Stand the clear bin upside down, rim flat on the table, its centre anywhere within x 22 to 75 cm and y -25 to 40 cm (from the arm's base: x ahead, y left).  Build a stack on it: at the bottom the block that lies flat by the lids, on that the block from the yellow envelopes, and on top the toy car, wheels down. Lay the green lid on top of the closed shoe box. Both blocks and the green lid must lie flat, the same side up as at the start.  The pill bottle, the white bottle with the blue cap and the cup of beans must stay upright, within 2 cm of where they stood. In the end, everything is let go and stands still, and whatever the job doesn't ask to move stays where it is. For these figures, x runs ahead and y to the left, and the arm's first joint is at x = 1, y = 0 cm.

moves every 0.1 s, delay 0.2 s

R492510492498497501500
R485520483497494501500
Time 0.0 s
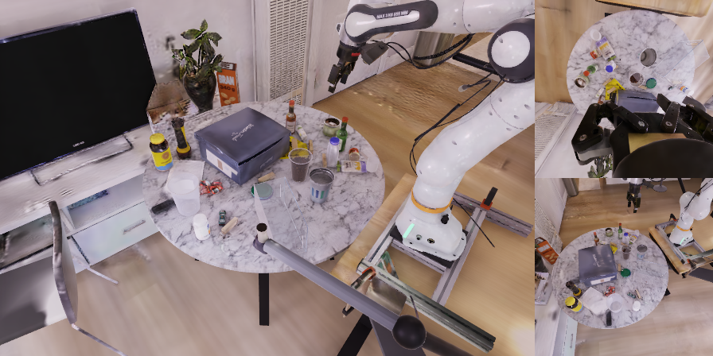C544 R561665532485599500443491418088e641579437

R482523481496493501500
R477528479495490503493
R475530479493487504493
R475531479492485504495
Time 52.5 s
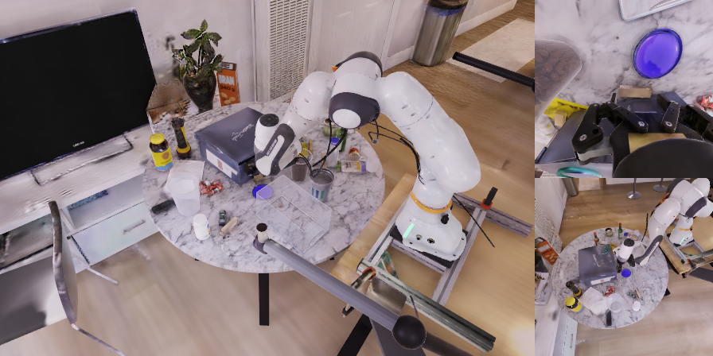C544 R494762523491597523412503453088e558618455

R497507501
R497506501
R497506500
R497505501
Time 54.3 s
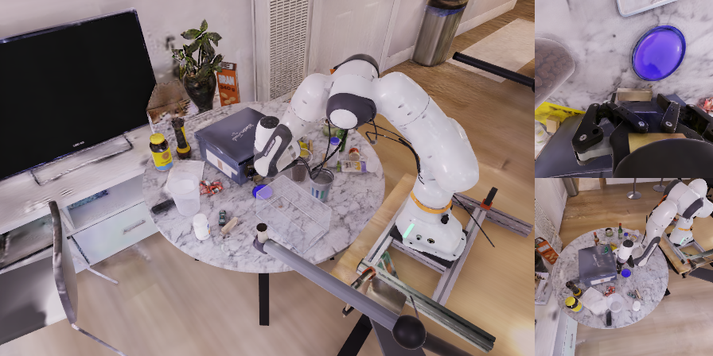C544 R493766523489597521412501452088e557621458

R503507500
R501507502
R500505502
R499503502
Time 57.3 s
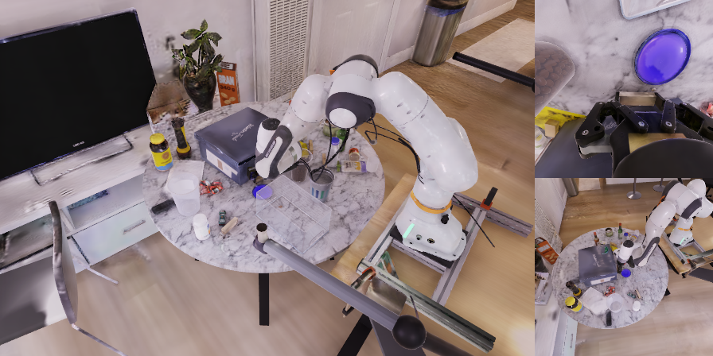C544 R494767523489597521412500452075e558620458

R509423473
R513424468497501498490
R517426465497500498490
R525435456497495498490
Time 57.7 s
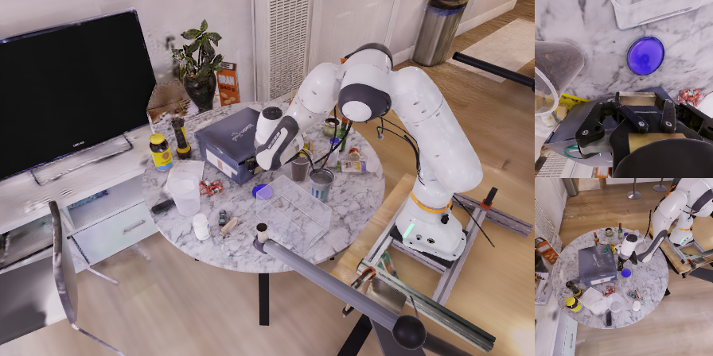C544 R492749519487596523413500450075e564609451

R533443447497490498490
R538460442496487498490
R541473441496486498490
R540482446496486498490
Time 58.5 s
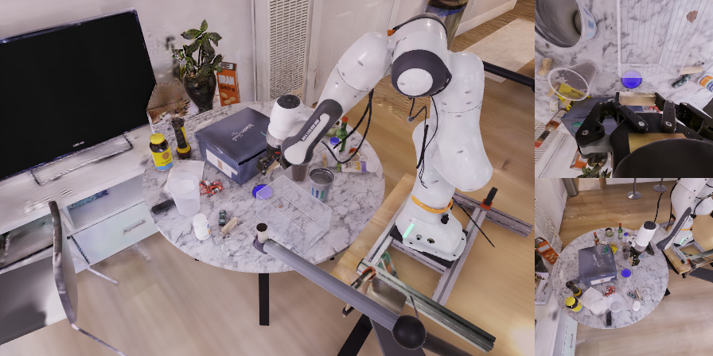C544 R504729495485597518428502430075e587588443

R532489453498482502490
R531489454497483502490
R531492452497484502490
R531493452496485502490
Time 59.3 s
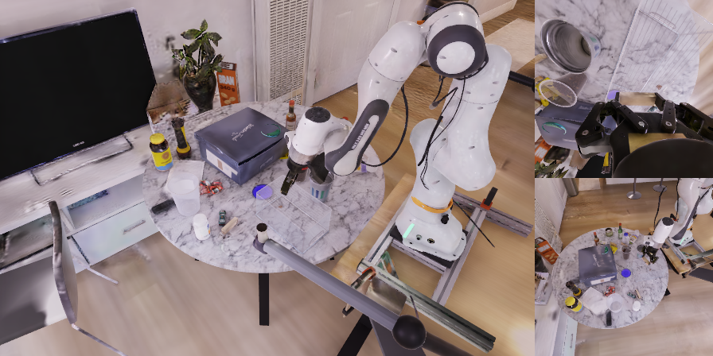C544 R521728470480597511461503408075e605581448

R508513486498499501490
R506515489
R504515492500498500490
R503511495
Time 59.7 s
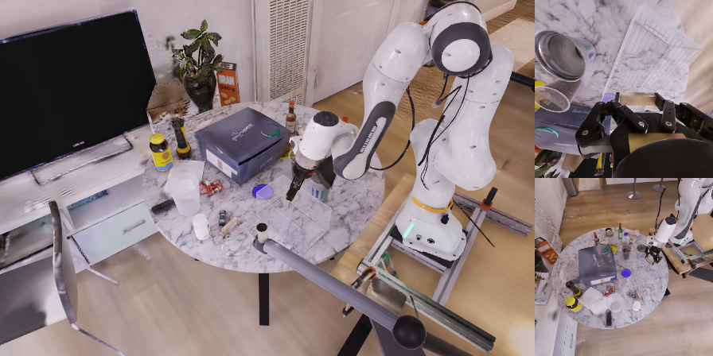C544 R523730467478597509463500407075e606581448

R502510497
R502509500
R502509501
R502510502
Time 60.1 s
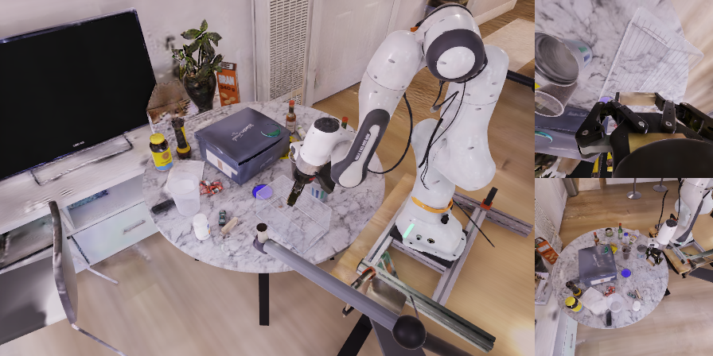C544 R523734464478597508464500407075e601582445

R502509502
R501506502
R501503502
hold
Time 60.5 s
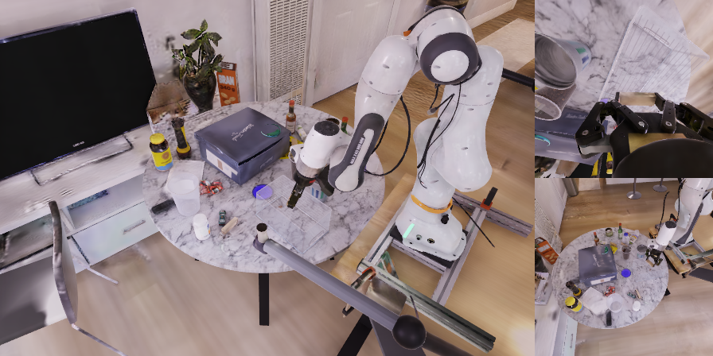C544 R524737464478597508464500407075e598583444

hold
hold
hold
hold
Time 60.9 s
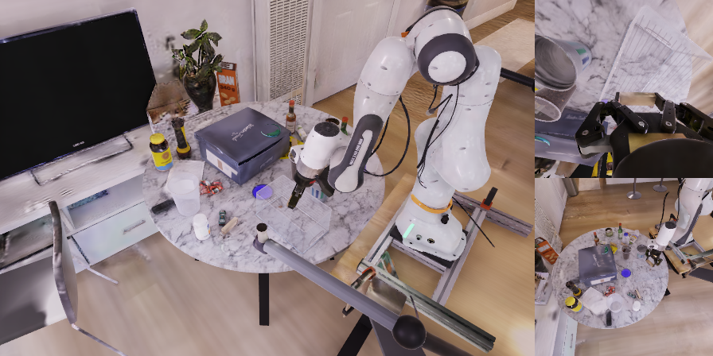C544 R524737465478597508464500407075e597584444

R499499500500500500514
R499499500500500500513
R500499500500500500513
R500499500500500500507
hold
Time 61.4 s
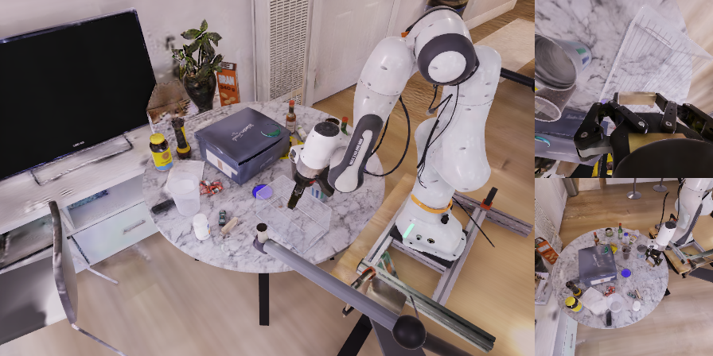C544 R524737465478597508464500407085e597584444

hold
hold
hold
hold
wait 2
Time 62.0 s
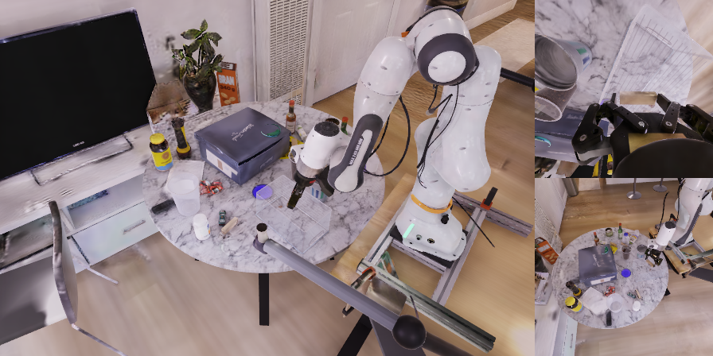C544 R524737465478597509464500407088e597584445

hold
hold
hold
hold
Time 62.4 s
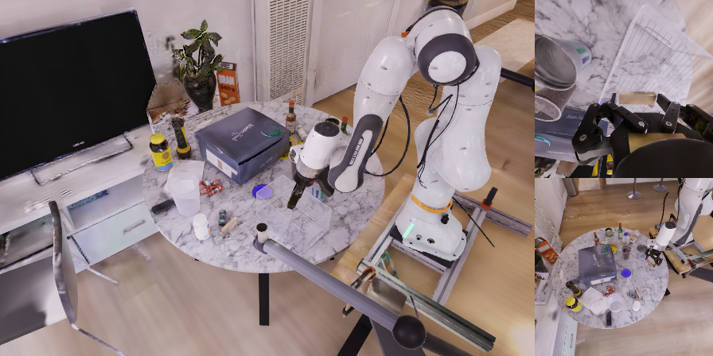C544 R524737465478597509464500407088e598583445

R503484500
R507470499
R511464510499500499500e558485527
R516462522498500499500e565486533
R516466528
R515478533498499499500
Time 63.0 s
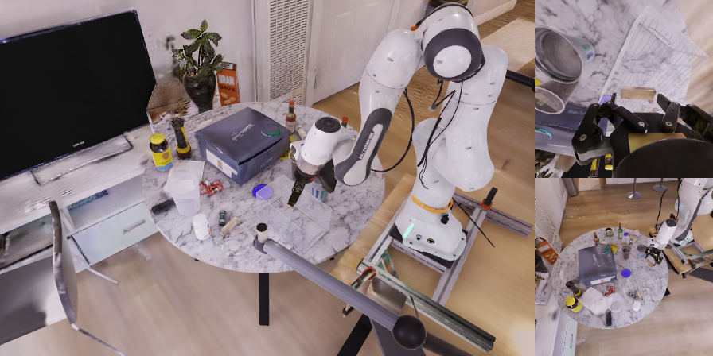C544 R525731468478597509468502405088e605581448

R514490533498497498500
R513499538499495497500
R509502526499496497500
R507502529499496497500
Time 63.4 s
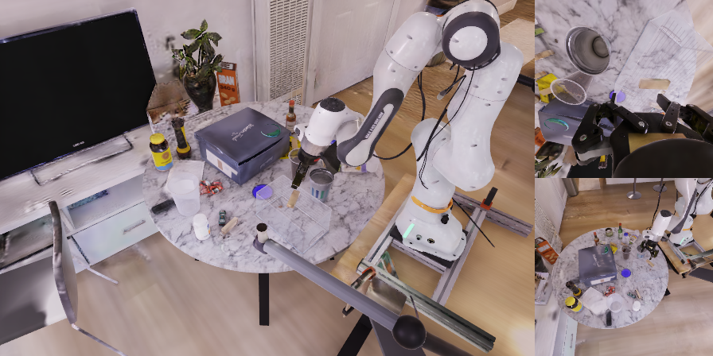C544 R527725479476597508468500405088e615580454

R505502533499495498500
R505502542500495498500
R503502533500496498500
R503502536501496497500
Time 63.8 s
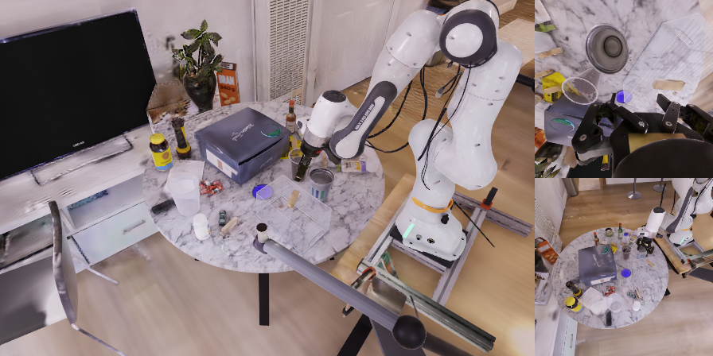C544 R530725490476597505472498404088e615580457

R502502539502495497500
R502501548502494497500
R500499539503495497500e456505463
R500499544504495497500e454508467
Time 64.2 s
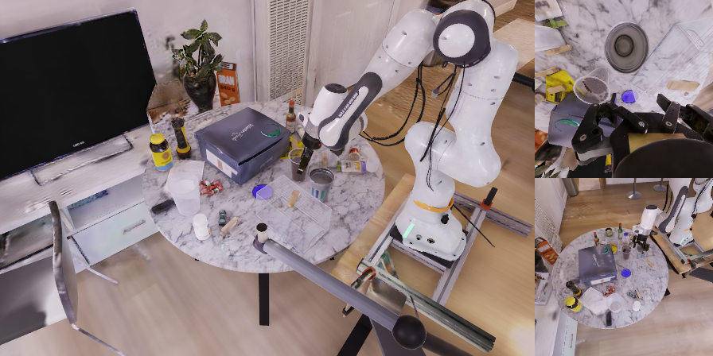C544 R532726498476597503474496403088e612581457

R502502548504494496500
R505504553503494496500
R504504542502496496500
R504504542501496497500
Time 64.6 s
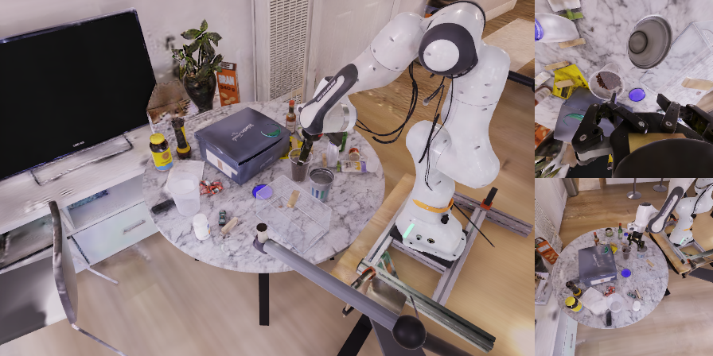C544 R532725509476597503479498402088e604582450

R503505542501496497500
R503506548500495497500
R503506538500497497500
R503507540500497497500
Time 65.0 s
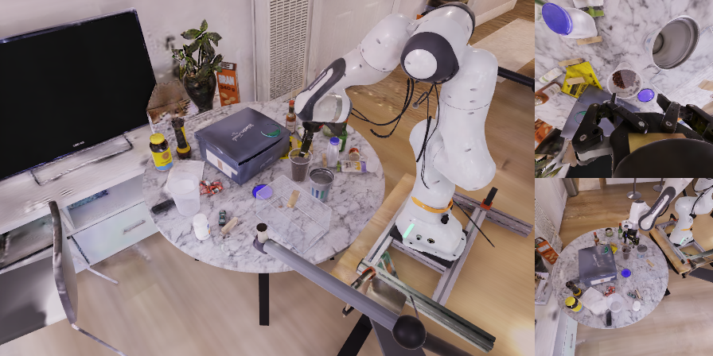C544 R534725523477597503484499401088e596585449

R502508541500496497500
R503509547500495498500
R502509538500497498500
R503510540500497498500
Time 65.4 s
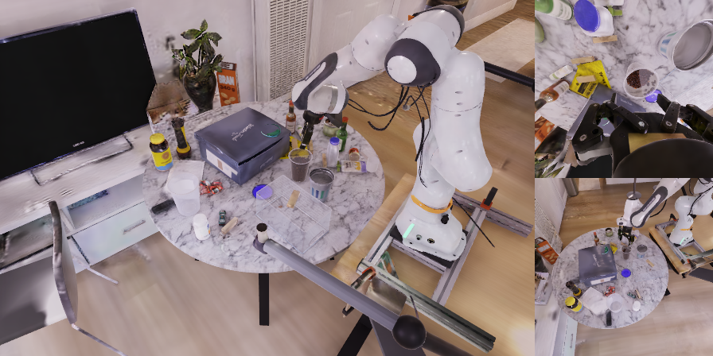C544 R535725534478597503487500401088e590588452

R502510541500496497500
R502511547500495498500e474523525
R502511537499497498500e479520522
R503512539499497498500
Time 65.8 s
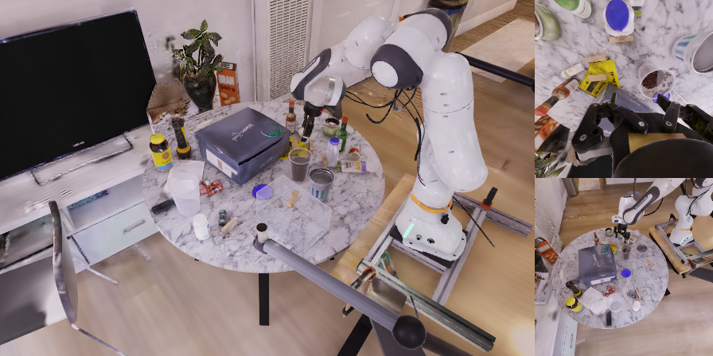C544 R536724545478598503491501400088e584591456

R503512541498496498500
R503512546499495498500
R502512536499496498500
R502516538498497498500
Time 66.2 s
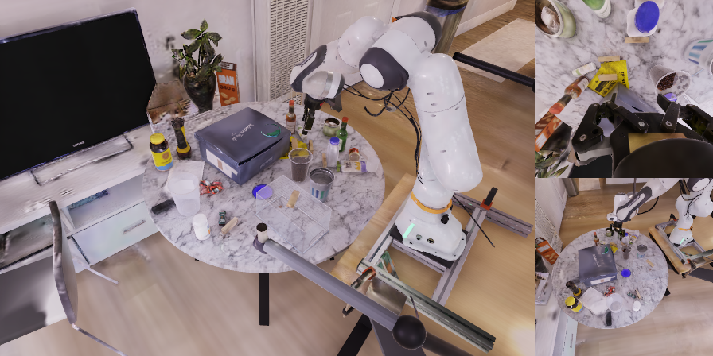C544 R538724555479598502494501400088e581595461

R501518540498496498500
R500520544498496498500
R499531543498496499500
R496543538498497499500
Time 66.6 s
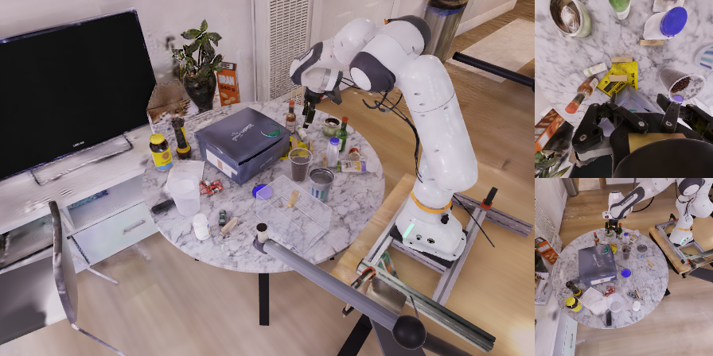C544 R539725568480598502498501400088e577601468

R495544528498497499500
R493552518498498498500
R490555511
R491546507e490530522
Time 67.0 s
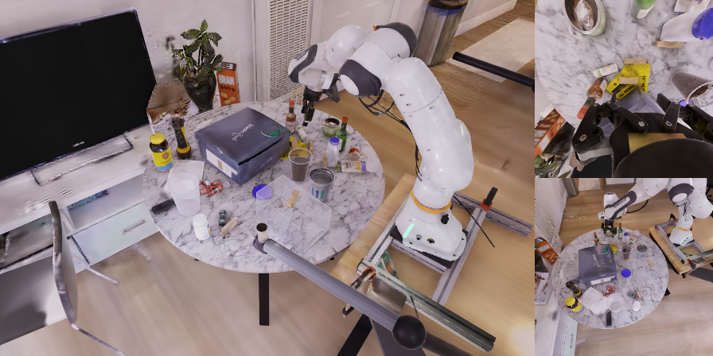C544 R539733577480598501501502400088e572609475

R492545506e492528521
R494541507
R495538507
R497534507
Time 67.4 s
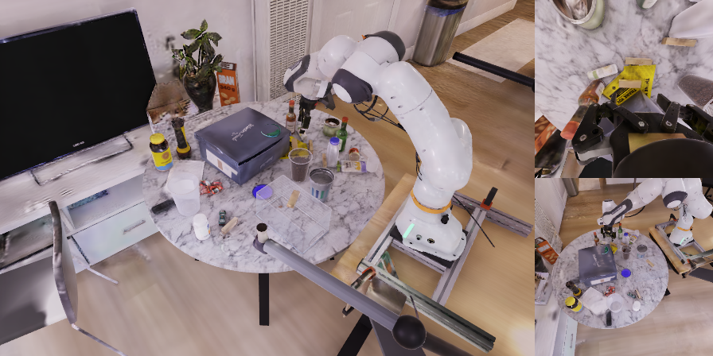C544 R536743576482598499503499400088e569616479

R497532506
R498529506
R498527506
R498526506
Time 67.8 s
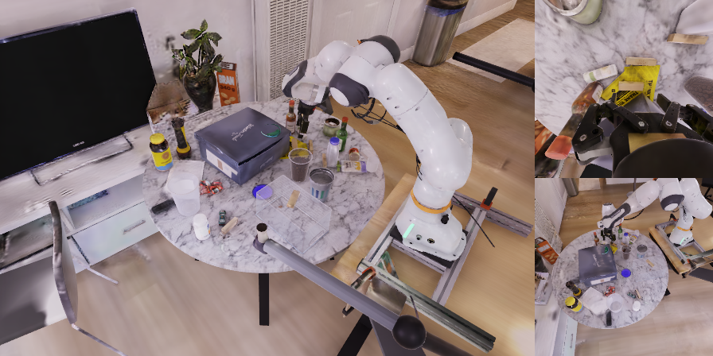C544 R535748577482598499503499400088e568619481

R499525506
R499525505
R499525505
R500523505
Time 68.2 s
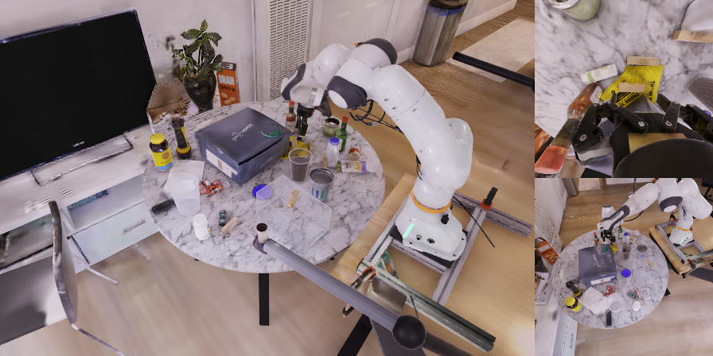C544 R534752577482598499503499400088e567622482

R500520505
R501518505
R501516504
R501515504
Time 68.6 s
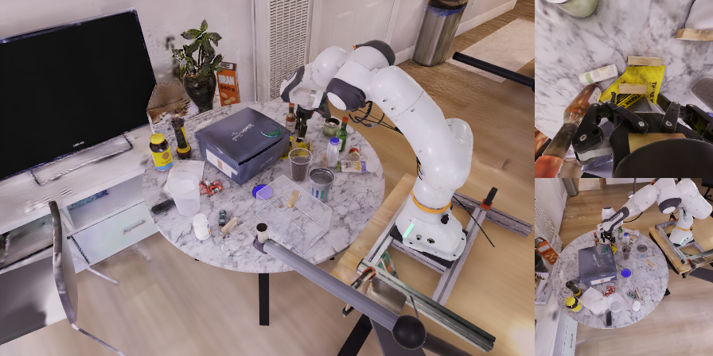C544 R534754577482598499503499400088e567623482

R501515504
R502514503
R501510503
R500505502
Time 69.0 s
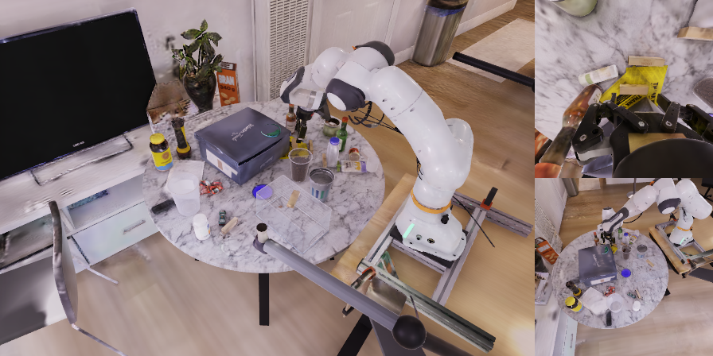C544 R534756577481598499502500400088e567624483

hold
R498498500
R499497499
R500498498
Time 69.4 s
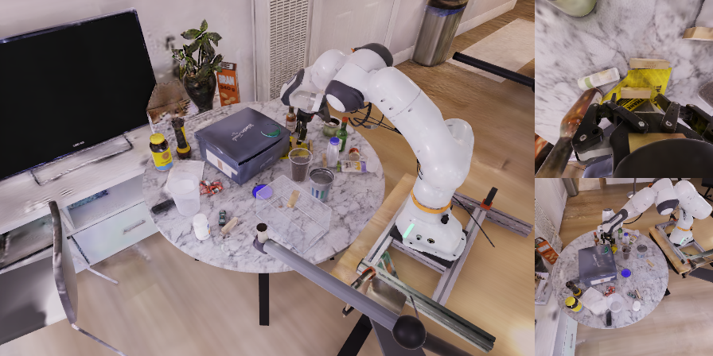C544 R534758578481598499502500400088e567626485

R501498498
R501498498
R501498498
R501498498
R501498498
R501498498
R501498498
R501498498
R501498498
R501498498
R501499498
R501499498
R501500498
hold
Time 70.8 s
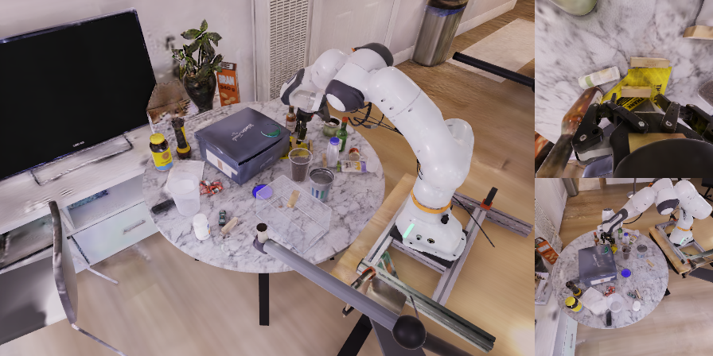C544 R534758578481598500502500400088e567626485

hold
hold
hold
hold
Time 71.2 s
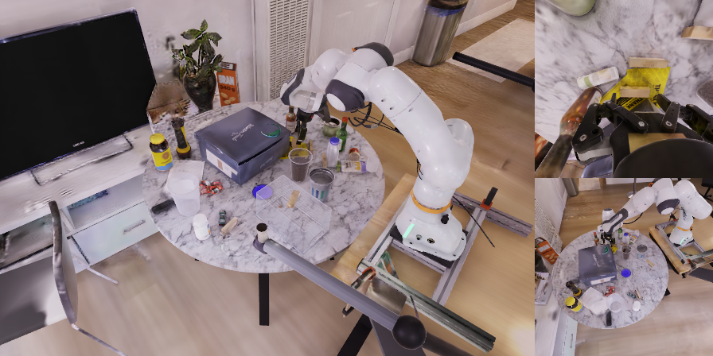C544 R534758578481598499502500400088e567626484

R498507498
R495513496
R494515495
R494519497
R495520501
R496521503
R497518505
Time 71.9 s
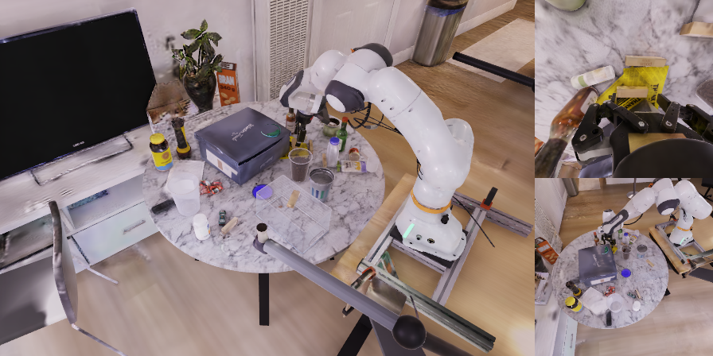C544 R533760575481598499502499400088e566626484

R496517506
R495517508
R494518509
R494518510
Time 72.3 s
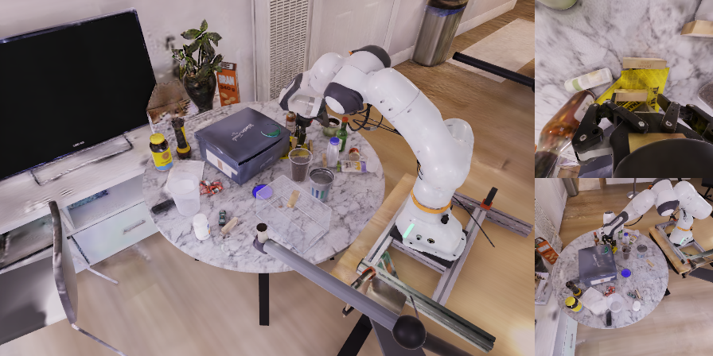C544 R533763575482598498501499400088e565628484

R495516510
R495514510
R495511509
R495510509
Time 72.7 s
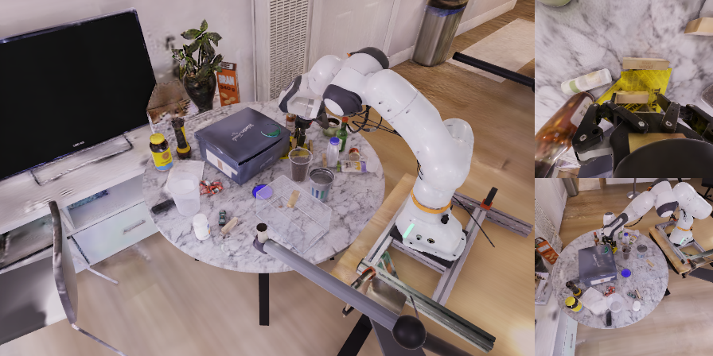C544 R533765575482598499501499400088e565629484

R495509509
R495509509
R496509508
R498509505
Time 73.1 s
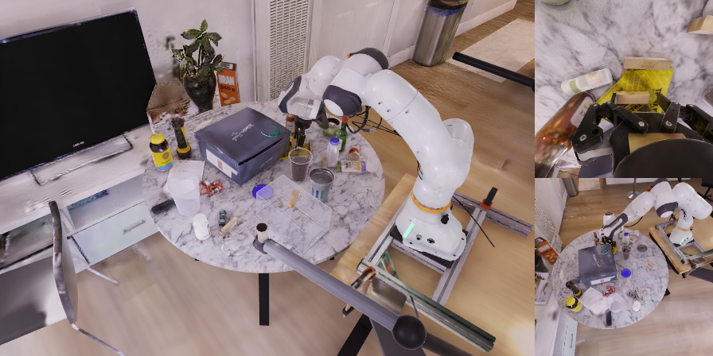C544 R532765575482598499501499400088e565630485

R500509502
R500508498
R500507496
R500506494
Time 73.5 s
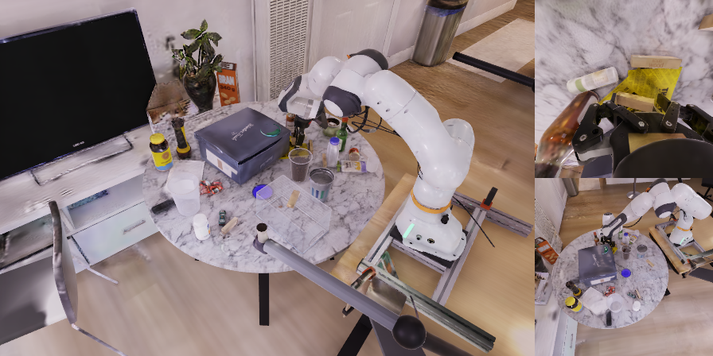C544 R532766578481598500501501400088e565632486

R500503496
R499498499
R499494501
R500494500
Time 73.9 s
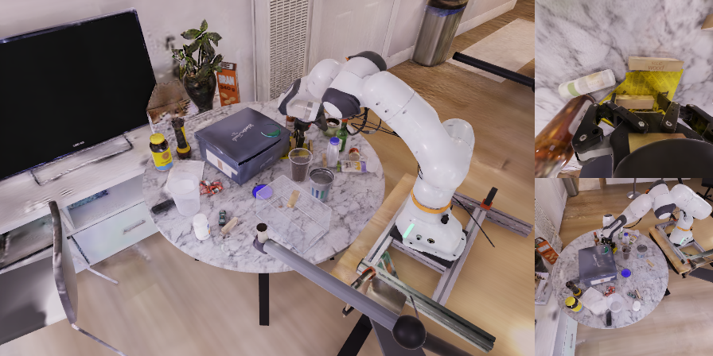C544 R532769577481598499502499400088e565633487

R501495500
R501496499
R501496499
R500496498
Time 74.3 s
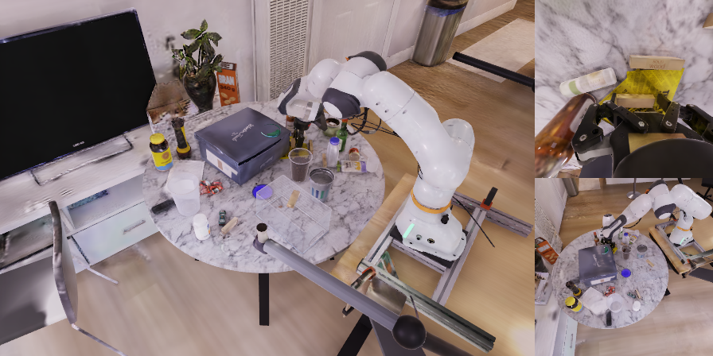C544 R532768577481598499502500400088e565633487

R500496498
R500497497
R501498497
R502500496
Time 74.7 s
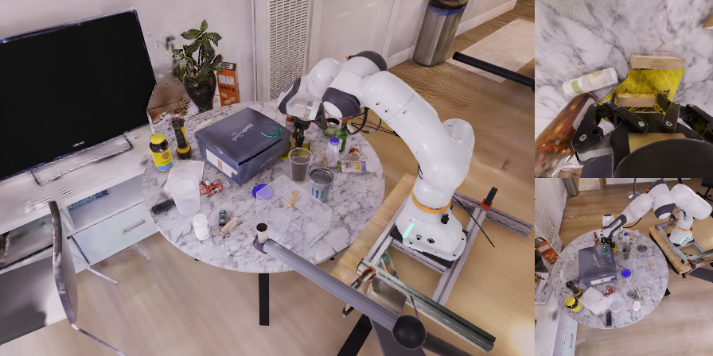C544 R531768578481598500502500400088e565633487

R502500496
R502500497
R501500498
hold
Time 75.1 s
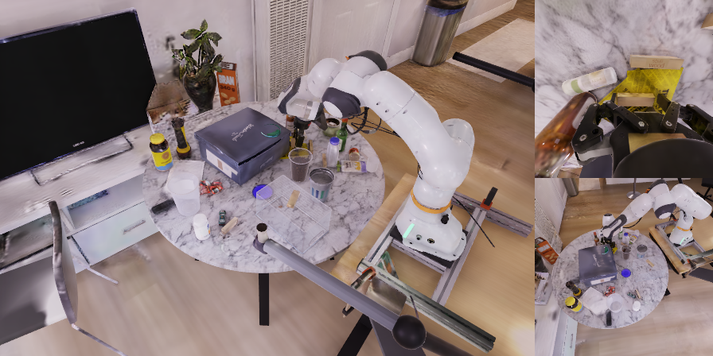C544 R532768577481598500502500400088e565633486

hold
hold
hold
R500500500500501500460
R500500500500501500460
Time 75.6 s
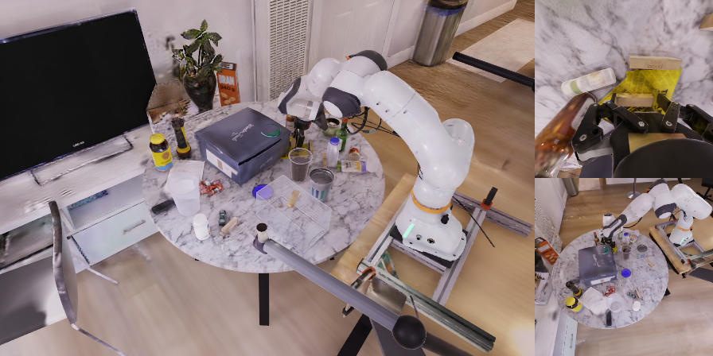C544 R532767577481598500502500400088e565632486

R500500500500501500460
R500500500500501500460
R500500500500501500460
R499500500500501500460
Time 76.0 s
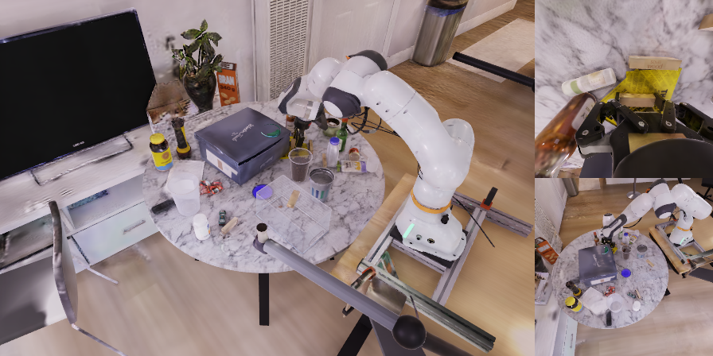C544 R532767577481598500502500400075e565632486

hold
hold
hold
hold
R503491501
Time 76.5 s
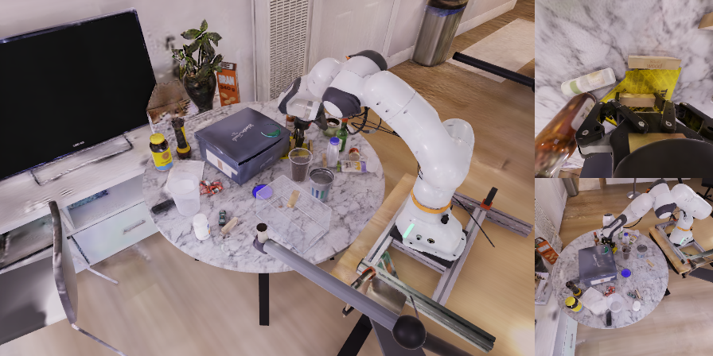C544 R532767577481598500501500400075e565632486

R505482501
R508463500
R511448498
R513436496
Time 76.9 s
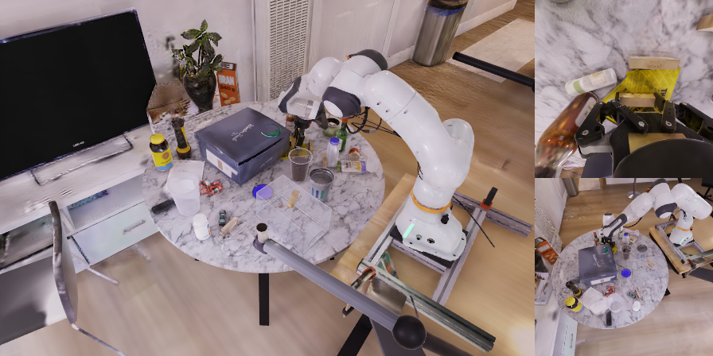C544 R533764578481598501500501400075e565629485

R514430493
R515428490497499500490
R515429487497499500490e529447482
R511437471497500500490e531445474
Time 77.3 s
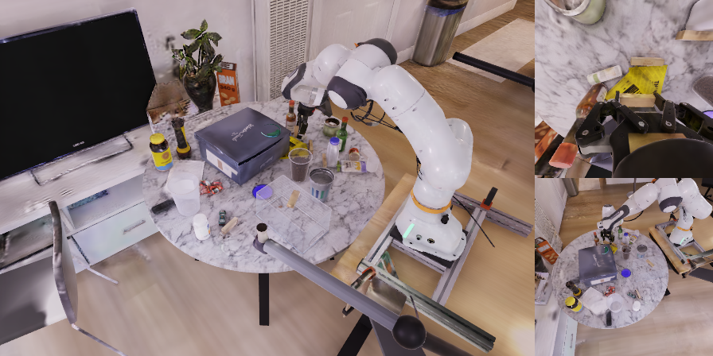C544 R535748580481598502500502400075e568620481

R507444457498502500490
R502463445498503500490
R498478440499503499490
R497490442500503499490
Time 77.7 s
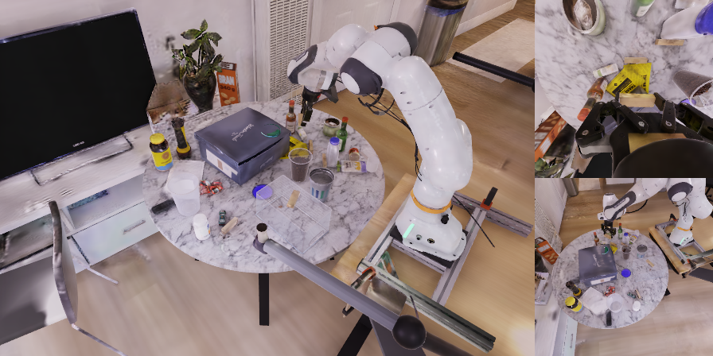C544 R538729574480598501498500400075e575606474

R500496461
R500496465502502499490
R500494467502503499490
R499493462503504499490
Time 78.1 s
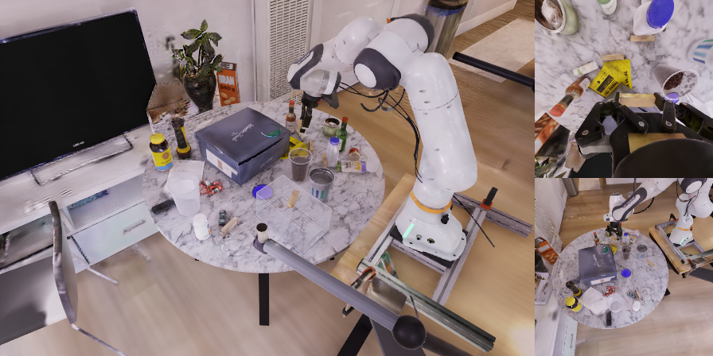C544 R536727557480598499494497400075e580597465

R498492471503502499490
R497491468503502500490
R496491467503503500490
R496491462503504500490
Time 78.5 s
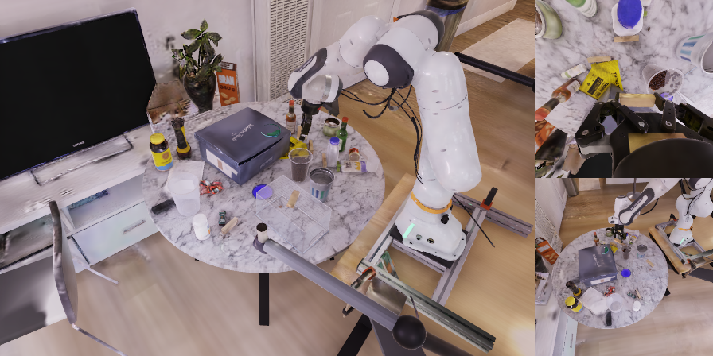C544 R535727544481598499490497401075e584592459

R496491472503502500490
R495491470503502501490
R495491469503503501490
R494490464503504501490
